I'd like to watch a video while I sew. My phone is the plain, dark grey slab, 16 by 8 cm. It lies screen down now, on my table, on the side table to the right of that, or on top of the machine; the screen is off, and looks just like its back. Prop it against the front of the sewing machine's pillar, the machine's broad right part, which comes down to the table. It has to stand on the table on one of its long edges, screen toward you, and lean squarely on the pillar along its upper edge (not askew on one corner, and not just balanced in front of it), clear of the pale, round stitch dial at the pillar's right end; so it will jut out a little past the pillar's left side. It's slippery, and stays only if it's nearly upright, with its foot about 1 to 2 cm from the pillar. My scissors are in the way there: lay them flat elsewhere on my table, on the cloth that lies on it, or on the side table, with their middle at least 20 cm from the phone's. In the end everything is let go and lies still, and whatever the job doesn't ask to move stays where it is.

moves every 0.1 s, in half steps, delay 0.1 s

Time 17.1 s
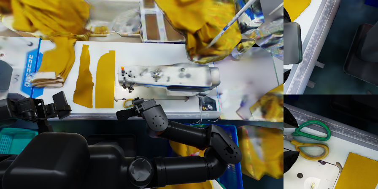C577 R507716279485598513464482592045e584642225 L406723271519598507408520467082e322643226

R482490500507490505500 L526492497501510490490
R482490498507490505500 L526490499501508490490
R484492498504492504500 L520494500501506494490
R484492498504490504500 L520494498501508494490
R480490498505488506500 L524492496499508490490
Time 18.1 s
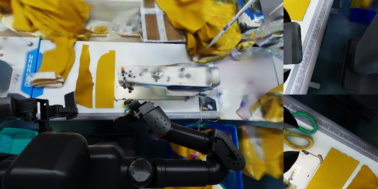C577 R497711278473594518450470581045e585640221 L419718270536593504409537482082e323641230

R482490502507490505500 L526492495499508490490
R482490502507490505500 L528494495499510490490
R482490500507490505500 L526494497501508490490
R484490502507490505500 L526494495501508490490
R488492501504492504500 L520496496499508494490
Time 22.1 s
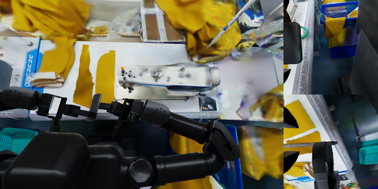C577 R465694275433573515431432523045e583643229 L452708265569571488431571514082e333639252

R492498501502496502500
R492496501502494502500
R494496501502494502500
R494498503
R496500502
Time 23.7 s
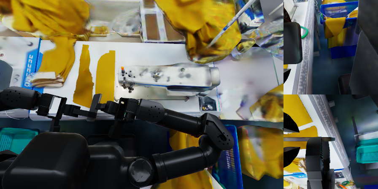C577 R458696275431571513431430518028e581646236 L452708265569571488431571514082e333639252

R494510501
R494510501
R494510499
R494508499
R494508501
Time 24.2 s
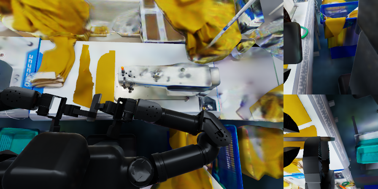C577 R457698276431571513431430518028e580648239 L452708265569571488431571514082e333639252

R496508500
R496508500
R494508501
R494510501500500500500
R494510499
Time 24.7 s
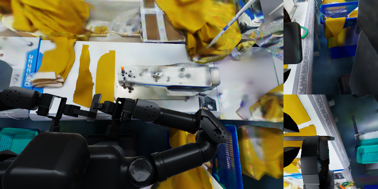C577 R455699276431571513431430517028e579649241 L452708265569571488431571514082e333639252

R494508499
R498506498500500500471
R500504500500500500471
R500502500500500500481
R498500498500498500492
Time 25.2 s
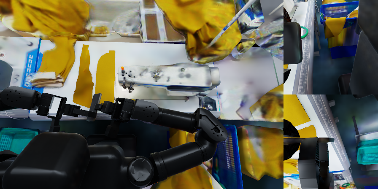C577 R455701276431571514431430517008e579650241 L452708265569571488431571514082e333639252

R498500498500498500492
R498498498500500500492
hold
hold
hold
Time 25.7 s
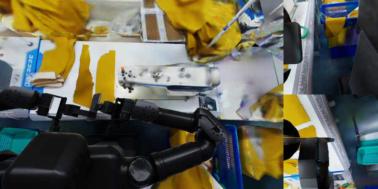C577 R455701276431571514431430517009e579650242 L452708265569571488431570514082e333639252

hold
L500500500500500500514
L500500500500500500513
L500500500500500500512
L500500500500500500507
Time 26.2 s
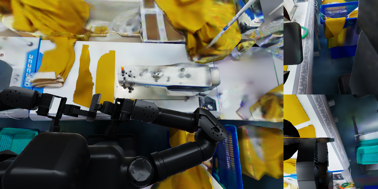C577 R454700276431571513431430517009e578650242 L452708265570571488431571514090e333639252

hold
hold
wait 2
L480482504
L465466508
L451462515
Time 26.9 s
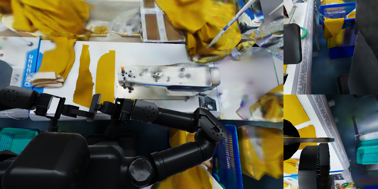C577 R454701276431571513431430517009e578650242 L450706265570571486431571514095e332639250

L449470513
L457478512
L465484510
L471488507
L475492507
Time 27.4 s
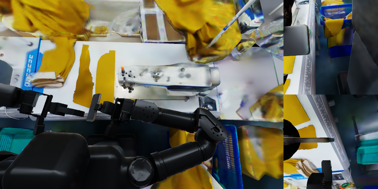C577 R454701276431571513431430517009e578650242 L439700266570571487431571514095e327637241

L479494506
L483494508
L484494506
L486494505
L486496505
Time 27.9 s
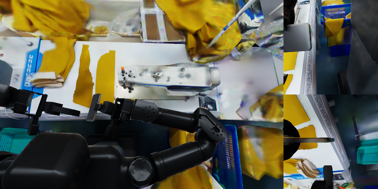C577 R454700276431571513431430517009e578650242 L435698266570571487431571514095e325638237

L486496505
L488496505
L494498505
L496498504
L496500504
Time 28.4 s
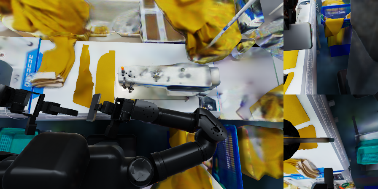C577 R454700276431571514431430517009e579650241 L433697267570571487431571514095e325638236

L496500504
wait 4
R512502501498504500492
R524502500496508498492
R530502497496510496492
R528502495496510496492
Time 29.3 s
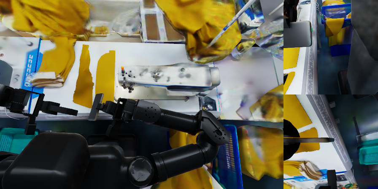C577 R458701276432572515431431521009e580648238 L433697267570571488431571514095e325638236

R528502497496510496492
R528502497496510496492
R528502497496510496492
R526502495496510496492
R526502497496510496492
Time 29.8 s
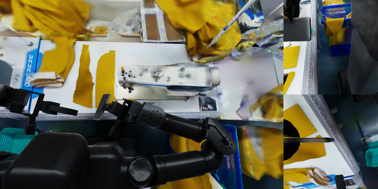C577 R465701276437575519431434531009e583645231 L433697267570571488431571514095e325638236

R528502497496510496492
R528502497498512496492
R528502497498510498492
R528502495496510498492
R528504497494510497492
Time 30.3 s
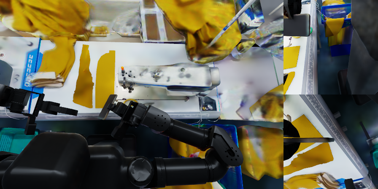C577 R473701277441577523433437539009e585641223 L433697267570571488431571514095e325638236

R526504495496510496492
R528502499498510496492
R528502497496510496492
R526500497496510496492
R526500499496510496492
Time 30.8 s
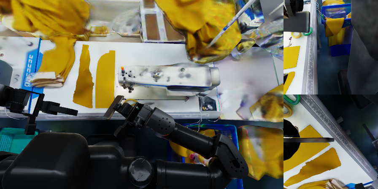C577 R480702276446580525435441548009e585638215 L433697267570571488431571514095e325638236

R528502499496510496492
R528502499498512496492
R528500499498512496492
R528500497496510498492
R528502499496510498492
